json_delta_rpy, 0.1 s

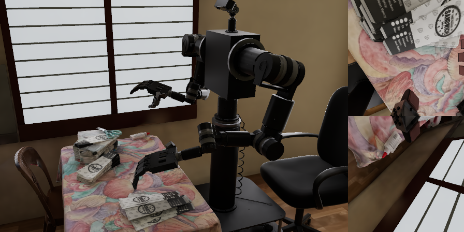R 353 -473 239, 93 1 -38, 1 -100 0, 117, tips -37 84 167, 68 210 227, 65 238 202, 65 257 170. L 481 233 102, -3 -96 -28, -69 -19 70, 117, tips -34 -91 164, 54 -218 212, 49 -244 186, 50 -261 152. Camera 947 1677 957, -32 -88 -34, -94 34 0

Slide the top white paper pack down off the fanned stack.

{"left": {"position": {"x": 1.7, "y": 1.9, "z": 0.5}}}
